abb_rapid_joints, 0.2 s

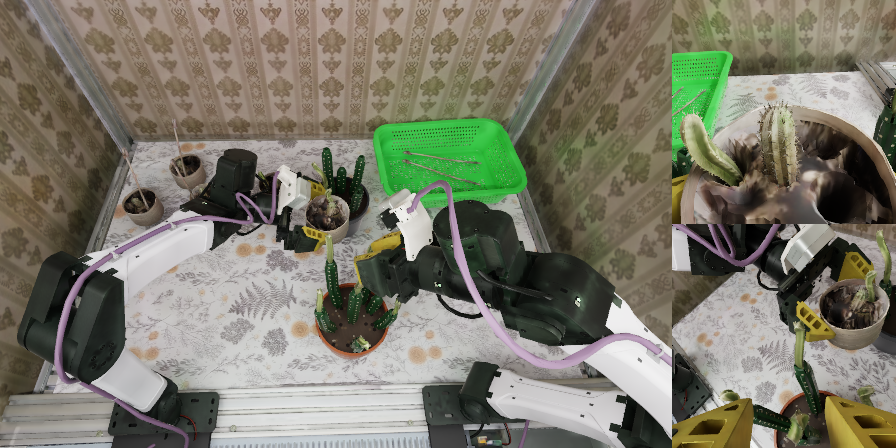R joints 55 55 76 -54 1 17, 161 -77 356, 50 68 -54, 68 -69 -24, 36. L joints -26 95 63 2 61 28, 309 -12 234, -1 -97 -24, -100 1 -1, 83. Camera -91 -12 840, 54 -3 -84, -3 -100 2
T_ROB_R: MoveAbsJ [54.8,54.9,76.2,-53.7,0.7,17.0], vmax, fine, tool0;
T_ROB_R: g_MoveTo 35.8;
T_ROB_L: MoveAbsJ [-26.3,95.1,63.4,1.9,61.0,27.6], vmax, fine, tool0;
T_ROB_L: g_MoveTo 83.1;

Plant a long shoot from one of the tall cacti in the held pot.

T_ROB_R: MoveAbsJ [57.1,53.2,76.9,-53.1,5.1,20.1], vmax, fine, tool0;
T_ROB_R: g_MoveTo 37.2;
T_ROB_L: g_MoveTo 72.2;
